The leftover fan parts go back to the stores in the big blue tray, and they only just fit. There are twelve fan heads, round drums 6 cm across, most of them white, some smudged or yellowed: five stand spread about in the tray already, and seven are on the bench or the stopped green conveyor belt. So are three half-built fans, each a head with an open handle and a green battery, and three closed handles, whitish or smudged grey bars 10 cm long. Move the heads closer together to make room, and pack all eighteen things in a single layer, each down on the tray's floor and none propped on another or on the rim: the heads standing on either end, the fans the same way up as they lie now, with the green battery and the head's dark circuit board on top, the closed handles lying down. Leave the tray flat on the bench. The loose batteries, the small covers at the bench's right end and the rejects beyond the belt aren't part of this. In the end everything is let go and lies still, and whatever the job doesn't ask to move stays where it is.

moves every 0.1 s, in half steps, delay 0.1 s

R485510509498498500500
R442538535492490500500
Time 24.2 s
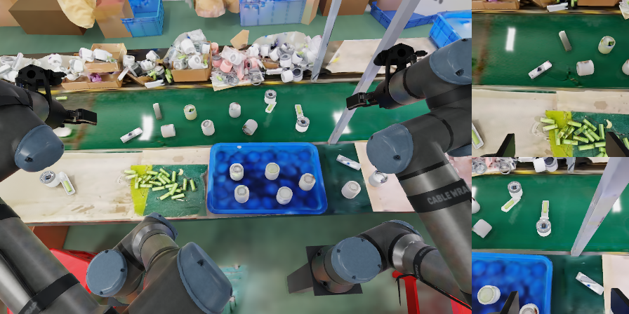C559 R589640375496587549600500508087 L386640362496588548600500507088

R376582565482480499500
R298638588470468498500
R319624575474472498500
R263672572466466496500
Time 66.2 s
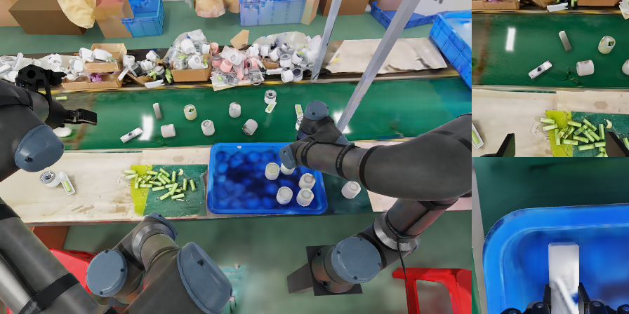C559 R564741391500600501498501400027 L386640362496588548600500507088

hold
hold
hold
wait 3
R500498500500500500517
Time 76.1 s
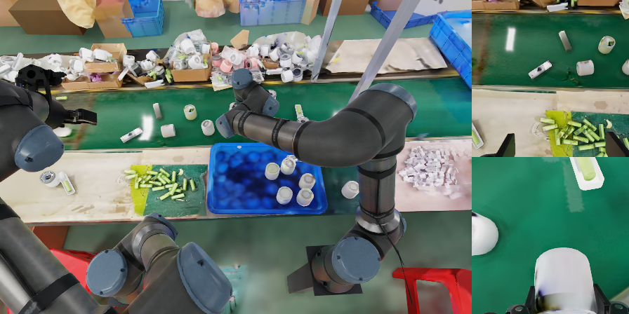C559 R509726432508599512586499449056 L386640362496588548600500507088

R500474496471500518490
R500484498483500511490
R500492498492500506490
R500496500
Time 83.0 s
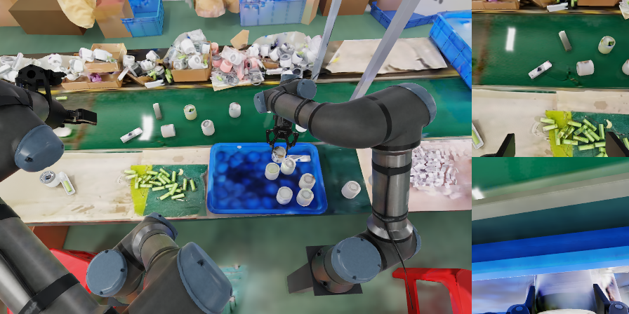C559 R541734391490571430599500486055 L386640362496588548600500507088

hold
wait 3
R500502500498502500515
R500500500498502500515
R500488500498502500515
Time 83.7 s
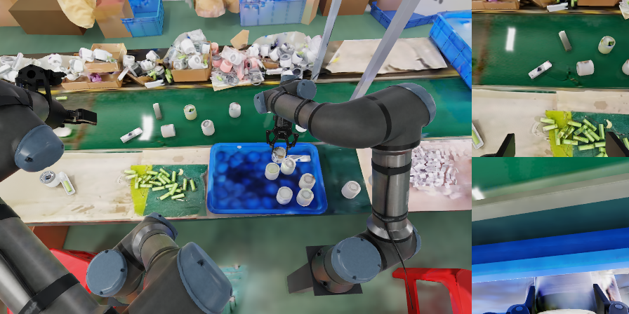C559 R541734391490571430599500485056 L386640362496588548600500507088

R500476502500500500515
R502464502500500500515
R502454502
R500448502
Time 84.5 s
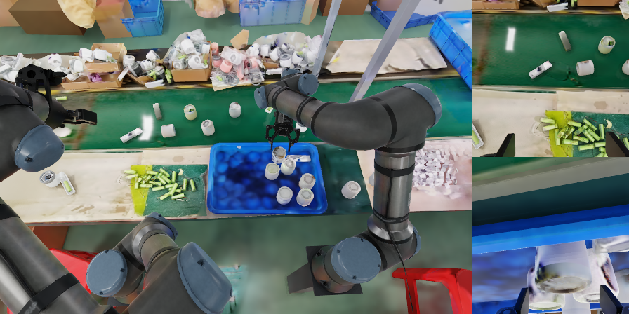C559 R541726391489570430599500485070 L386640362496588548600500507088

R500478502
R500486502
R500492502
R500494502
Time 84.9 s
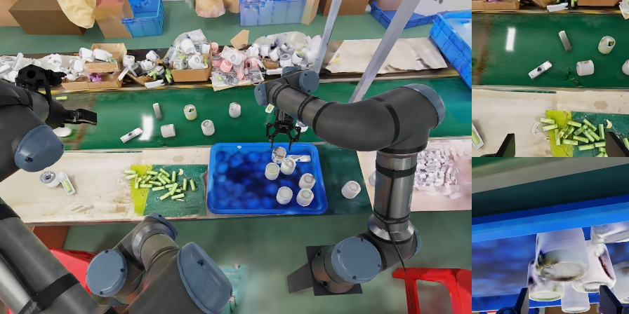C559 R541723391489570430599500485070 L386640362496588548600500507088

R502496502
hold
hold
hold
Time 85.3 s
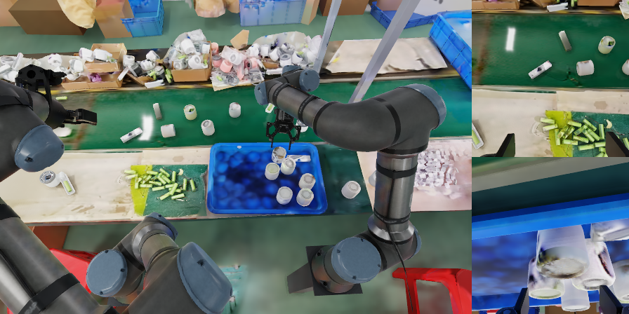C559 R541723391489571430599500485070 L386640362496588548600500507088

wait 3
R504506506504498502500
R515514525513490509500
R535524552529478516500
R557532588547462525500
R579534621564448528500
R597532652578438529500
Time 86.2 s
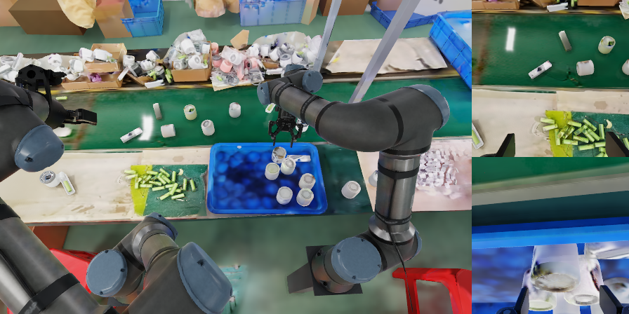C559 R546726398490579439600509496070 L386640362496588548600500507088

R614522673589430525500
R623506684591426519500
R627488682590428509500
R622474668582434503500
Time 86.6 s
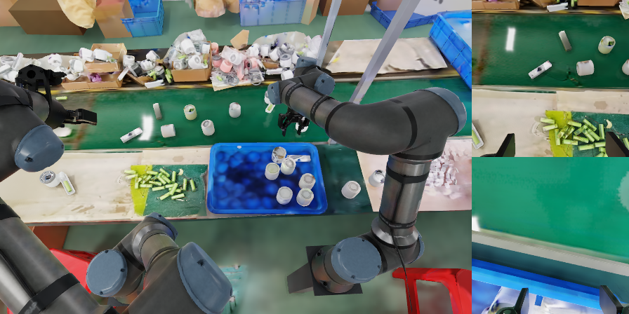C559 R559729419494595469594515529070 L386640362496588548600500507088

R610466641570444496500
R586468605552458495500
R558474568534474494500
R534484538520484495500
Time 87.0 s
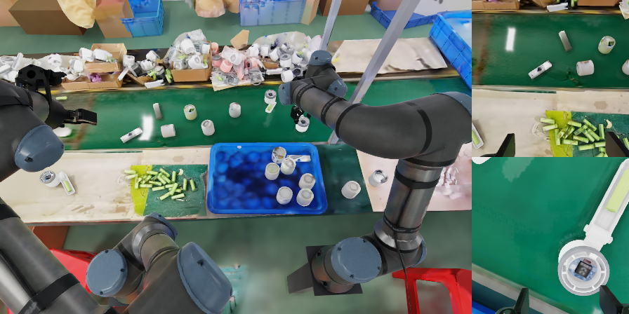C559 R571725435499600496585503552070 L386640362496588548600500507088

R517490519510492497500
R508496508
R504498504
hold
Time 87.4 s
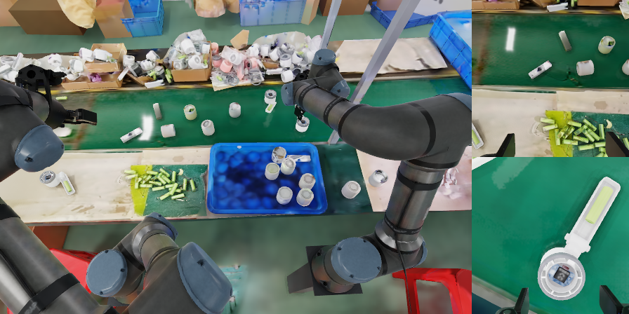C559 R574724438501600500584499555070 L386640362496588548600500507088

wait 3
R498528500
R496578502
R496604502
R496594500
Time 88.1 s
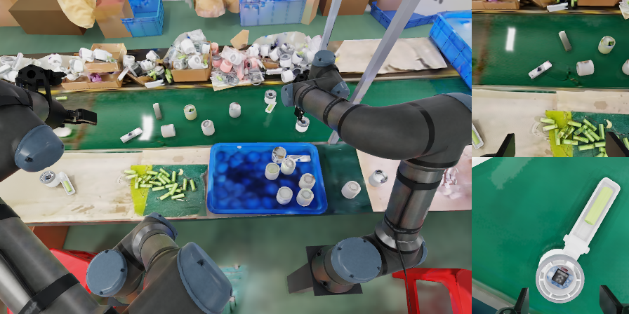C559 R574729438501600501583499555070 L386640362496588548600500507088

R498568498
R498542498
R498522498
R498512498
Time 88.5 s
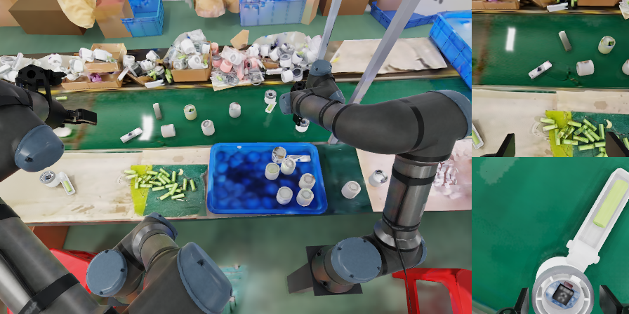C559 R574736438501600501583499555070 L386640362496588548600500507088

R498508500
R498504500
hold
hold
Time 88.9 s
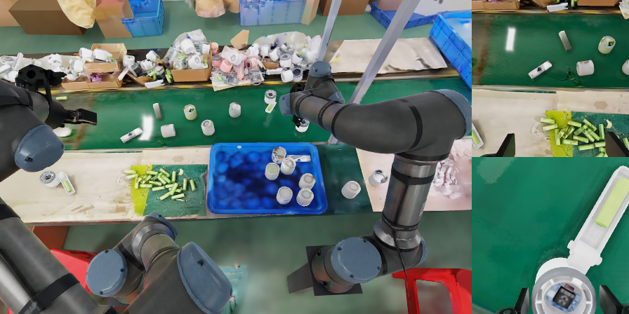C559 R574737438501600500583499555070 L386640362496588548600500507088

hold
hold
hold
R500498500500500502468
R500498500500500500468
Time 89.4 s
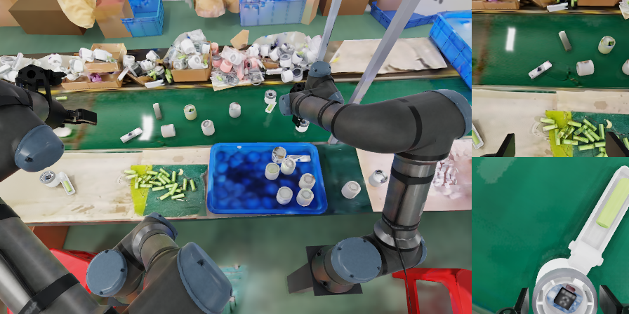C559 R573737438501600500583499555070 L386640362496588548600500507088

R500498500500500500468
hold
R502486500500500500477
R502470498500500500483
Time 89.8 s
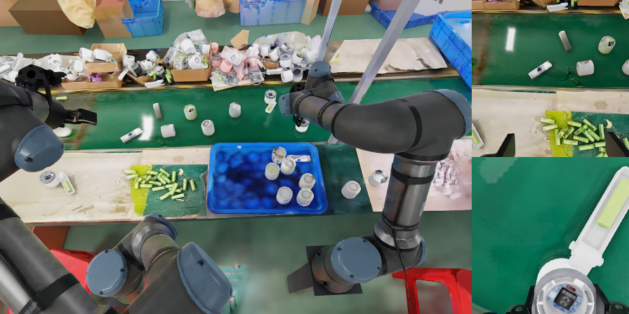C559 R573737438500600500583500555056 L386640362496588548600500507088

R500458500500500500483
R500452500500500500483
R500450500
R500450500
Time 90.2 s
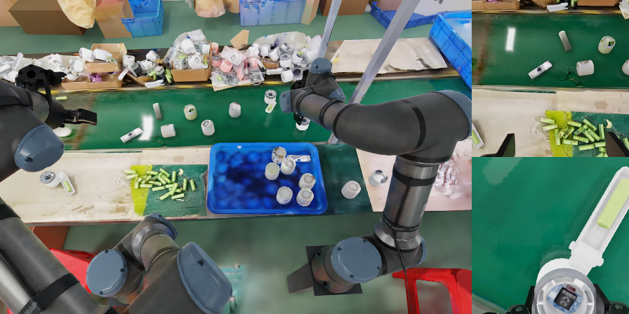C559 R573732438500600500583500555056 L386640362496588548600500507088

R500450500
R502450500
R502448500
R502448500
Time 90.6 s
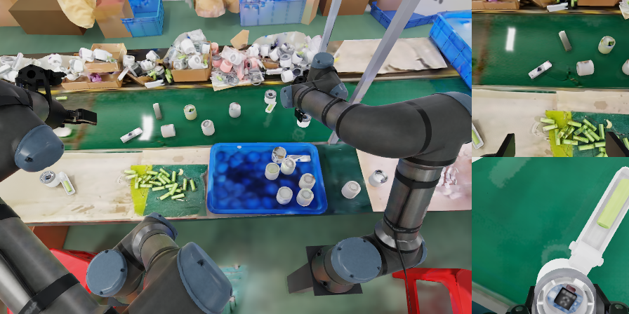C559 R573727438500600500583500555056 L386640362496588548600500507088

R500460500
R500472500
R500484500
R500492500
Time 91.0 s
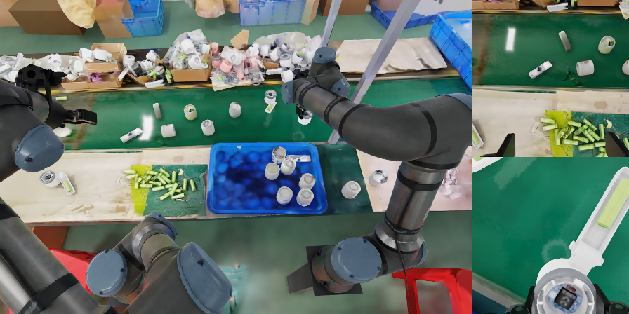C559 R573722438500600500583500555056 L386640362496588548600500507088

R500496500
hold
hold
hold
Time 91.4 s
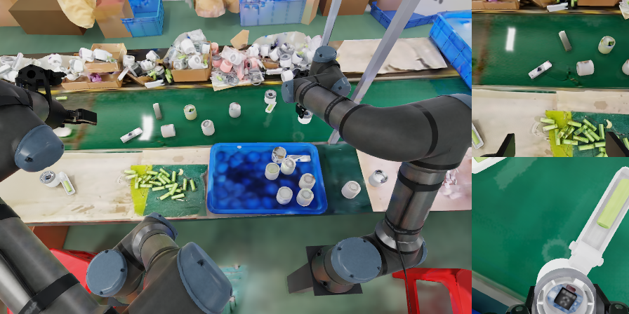C559 R573721438500600500583500555056 L386640362496588548600500507088

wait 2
R496500496500496500490
R485494481500488500490
R467484456500472500490
R446474427500454500490
R426466395500434500490
R414460367500418500490
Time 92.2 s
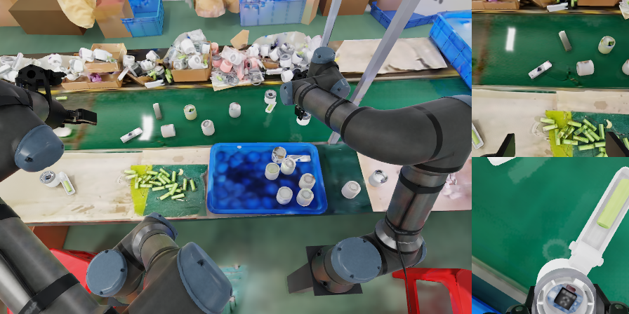C559 R569719432500600500576500565056 L386640362496588548600500507088

R407460340500402500490
R409462318500390500490
R414470300500380500490
R425478287500374500490
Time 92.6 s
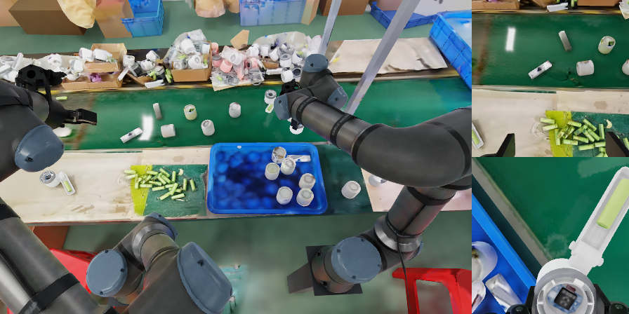C559 R558714413500600500543500590056 L386640362496588548600500507088

R439488282500372500490
R455500285500372500490
R470510294500376500490
R483520309500384500490
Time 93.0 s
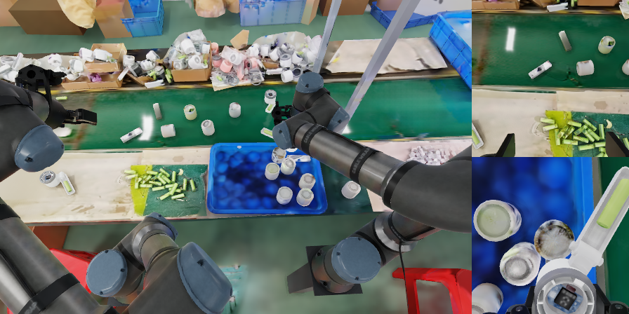C559 R550712387500600500492500600056 L386640362496588548600500507088

R494526329500394500490
R503528354500408498490
R507528382500424498490
R507522414500444498490
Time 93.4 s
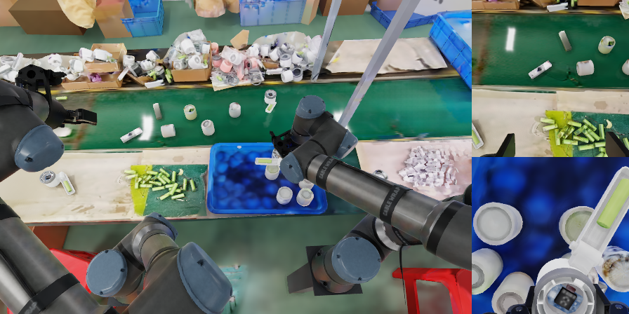C559 R549715367500600500451499587056 L386640362496588548600500507088

R507516446500464498490
R506510468500478500490
R503506484500488500490
R502504492
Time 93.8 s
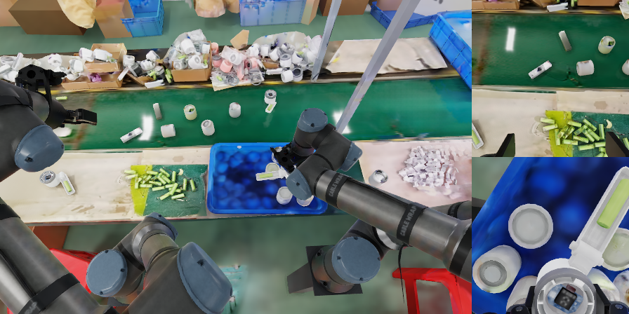C559 R550717361500600501439499579056 L386640362496588548600500507088

R500504496
hold
hold
hold
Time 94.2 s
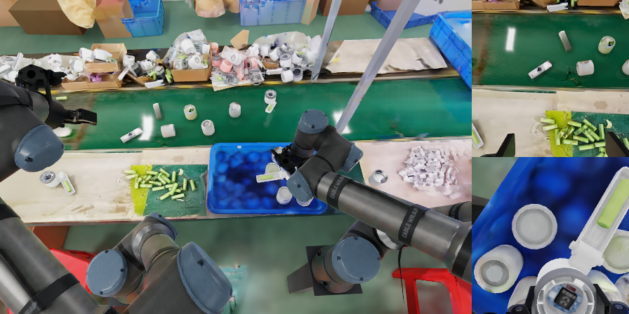C559 R550717360500600501437499578056 L386640362496588548600500507088

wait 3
R500512500
R500524500
R500534500
R500540500
R498540498
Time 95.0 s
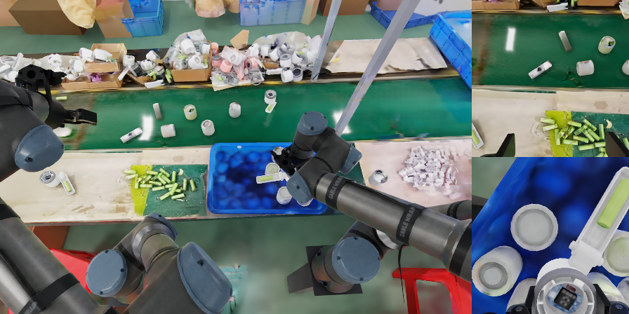C559 R550720360500600501437499578056 L386640362496588548600500507088

R498540498
R498536498
R500532500
R500530500
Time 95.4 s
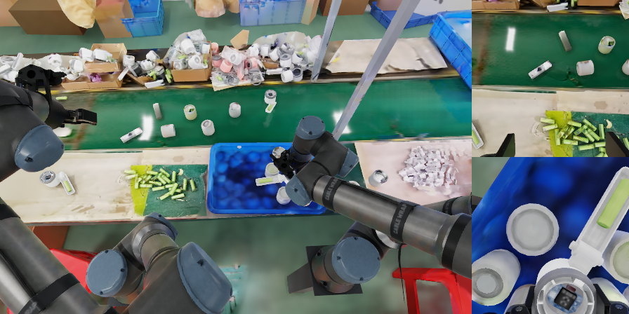C559 R550725360500600501437499578056 L386640362496588548600500507088

R500528500
R500526500
R500522500
R500520500
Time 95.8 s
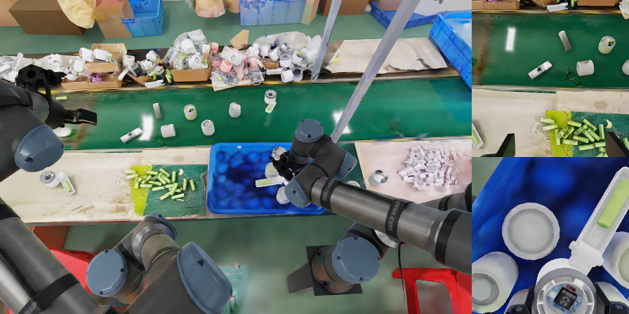C559 R550728360500600501437499578056 L386640362496588548600500507088

R500518500
R500516500
R500516500
R500514500
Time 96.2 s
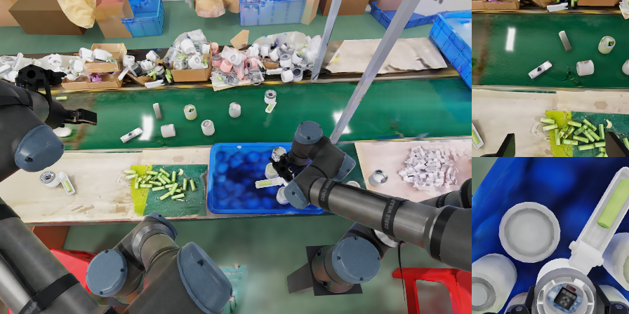C559 R550730360500600501437499578056 L386640362496588548600500507088

R500512500
R500512500
R500510500
R500510500
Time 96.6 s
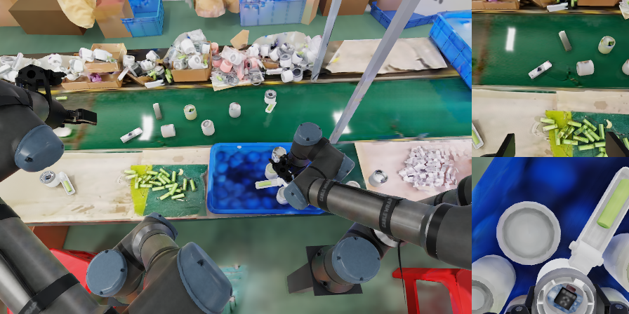C559 R550731360500600501437499578056 L386640362496588548600500507088

R500510500
R500508500
R500508500
R500508500
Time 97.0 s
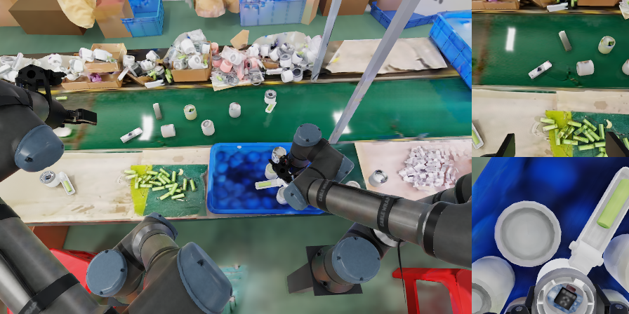C559 R550733360500600501437499578056 L386640362496588548600500507088

R500508500
R500508500
R502508500
R502508500
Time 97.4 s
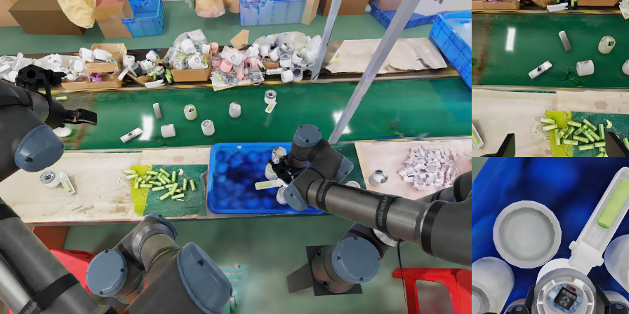C559 R550734360500600501437499578056 L386640362496588548600500507087

R502506500
R500504500
hold
hold
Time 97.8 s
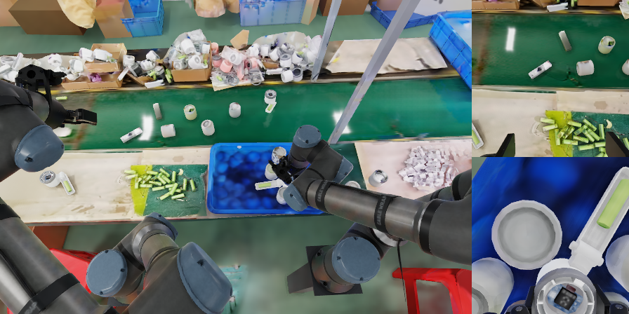C559 R550734360500600501437499578056 L386640362496588548600500507088

hold
hold
R500500500500498500515
R500500500500498500515
R500488500500498500515
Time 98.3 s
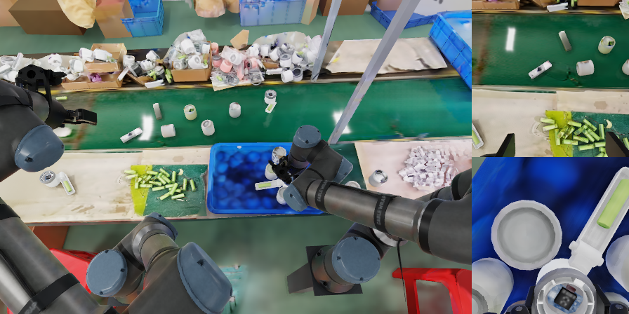C559 R550734360500600501437499578056 L386640362496588548600500507088

R500476500500500500515
R500464500500500500515
R500454502
R500456502
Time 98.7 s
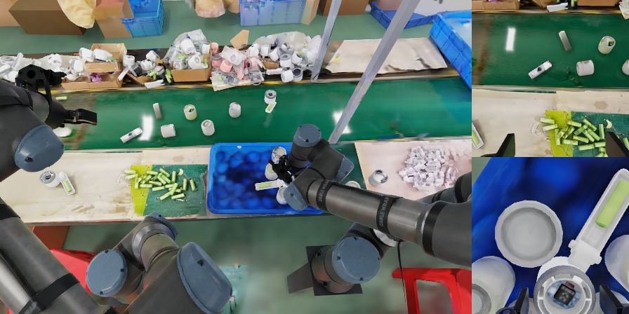C559 R550732360500600501437500578071 L386640362496588548600500507088

R500466502
R500476500
R500486500
R500492500
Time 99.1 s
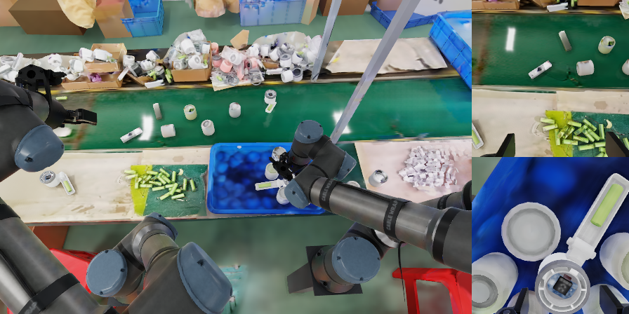C559 R550728360500600501437500578071 L386640362496588548600500507088

R500496502
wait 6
R498498504
R491492515498498500500
R478482537498494500500
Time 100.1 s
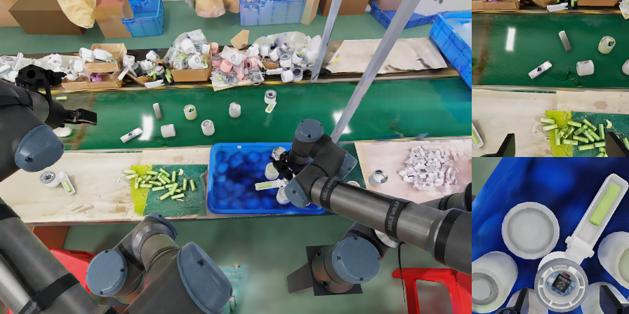C559 R550727361500600501437499578071 L386640362496588548600500507088

R464470562498490500500
R450460591500486500500
R441450621500482500500
R431446650500480500500
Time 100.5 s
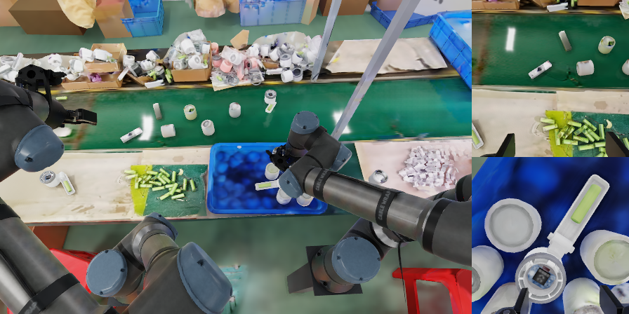C559 R545723369500600500434500575071 L386640362496588548600500507088

R425444676500476500500
R424446700500474500500
R427450718500470500500
R432458734500468500500
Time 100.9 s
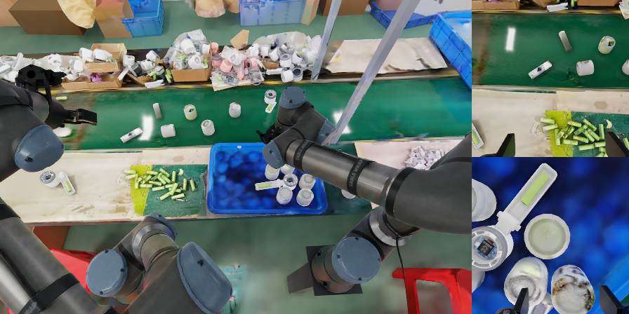C559 R536716390500600500427500568071 L386640362496588548600500507088

R441468747500466500500
R453482756500466500500
R465496758500466500500
R481508757500466500500
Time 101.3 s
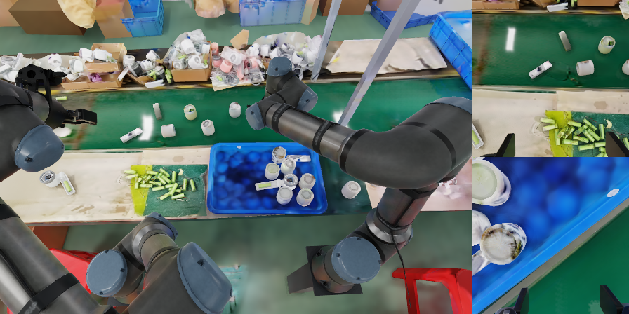C559 R529712420500600500418500557071 L386640362496588548600500507087

R495522750500466500500
R510532739500466500500
R521542724500468498500
R532550706500470498500
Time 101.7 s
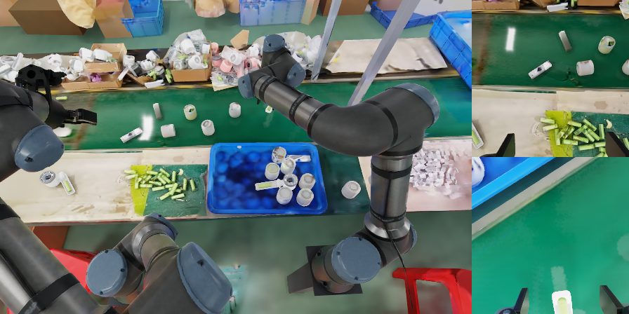C559 R528715450500600500411499545071 L386640362496588548600500507087

R539556685500472498500
R546558663500474500500
R548556639500476500500
R545552613500480500500
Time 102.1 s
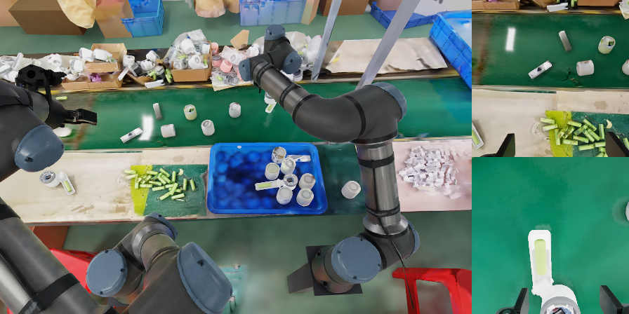C559 R533721472500600501406500534071 L386640362496588548600500507087

R539544588500484500500
R528532562500488500500
R518522539500492500500
R511514521
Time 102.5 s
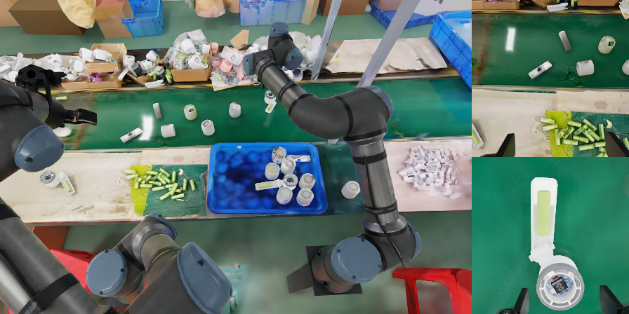C559 R537725482500600501404500528071 L386640362496588548600500507087

R505508510
R502506504
R500504502
hold
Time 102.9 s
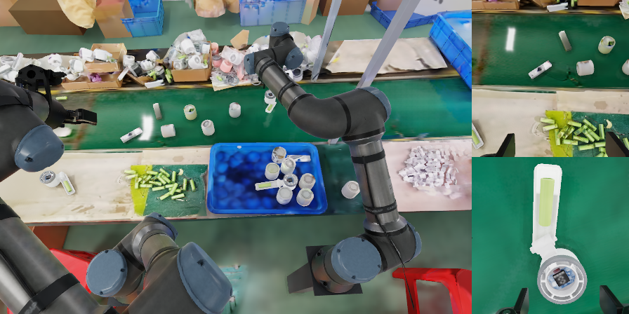C559 R538726483500600501404500527071 L386640362496588548600500507087

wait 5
R500522500
R500564500
R498586500
R500576498
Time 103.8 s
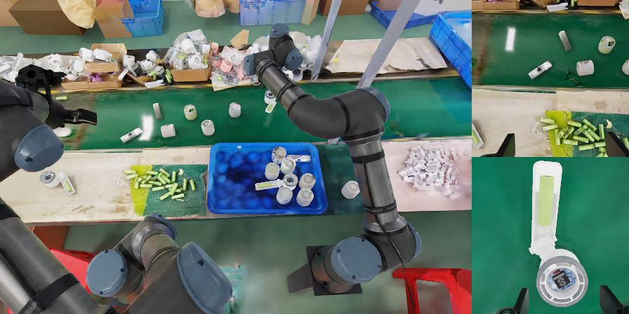C559 R538730483500600501404500527071 L386640362496588548600500507087

R500556498
R500532498
R500516500
R500508500
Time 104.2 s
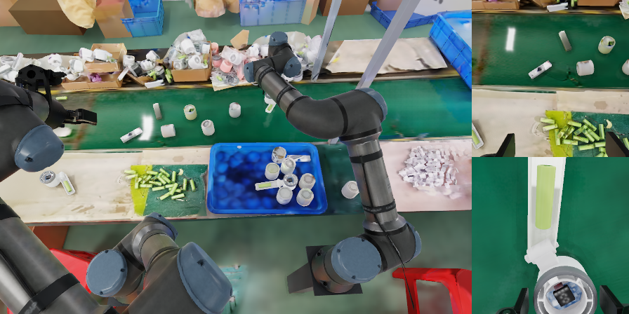C559 R538737483500600501404500527071 L386640362496588548600500507087

hold
hold
hold
hold
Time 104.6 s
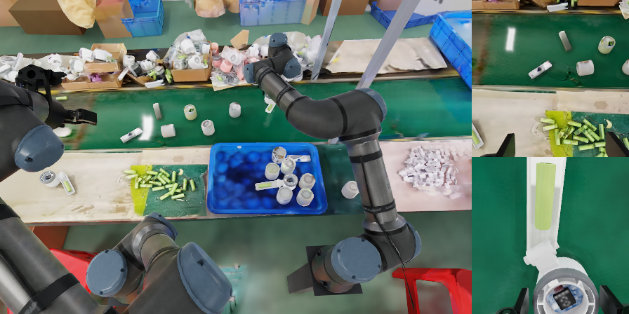C559 R538738483500600501404500527071 L386640362496588548600500507087

hold
R500498500500500500468
R500498500500500500468
R500496500500500500468
hold
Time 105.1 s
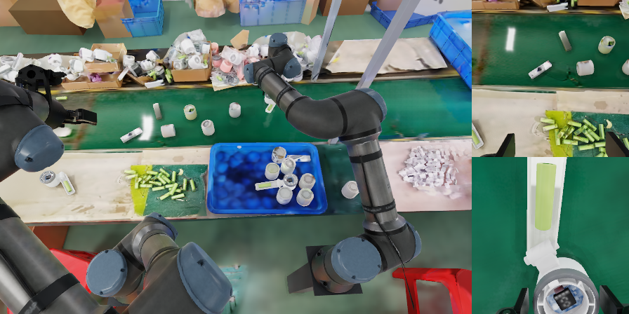C559 R538738483500600500404500527062 L386640362496588548600500507087

R498484500500500500477
R498472500500500500483
R498462500500500500483
R498454502500500500483
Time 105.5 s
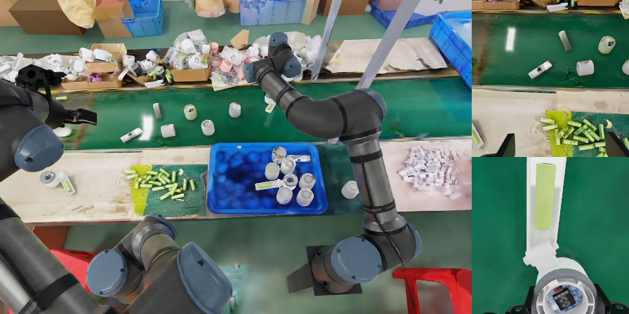C559 R538736483500600500404500527056 L386640362496588548600500507087

R498452502
R500450502
R500448500
R500448500
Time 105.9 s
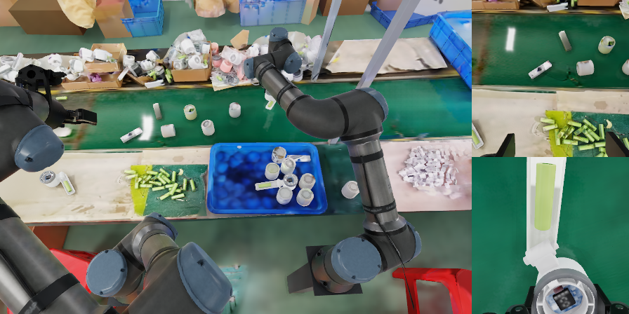C559 R538730483500600500404500527056 L386640362496588548600500507087

R500448500
R500448500
R500458500
R500470500
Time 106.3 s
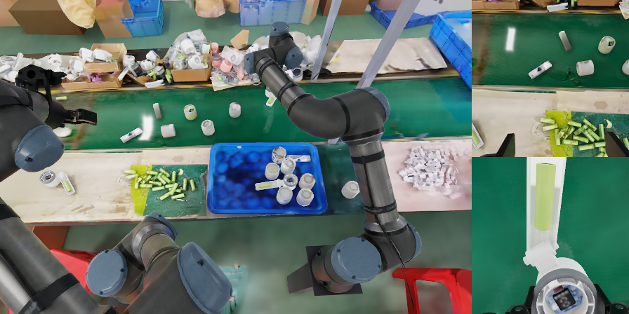C559 R538725483500600500404500527056 L386640362496588548600500507087

R500482500
R500490502
R500494502
R500496502
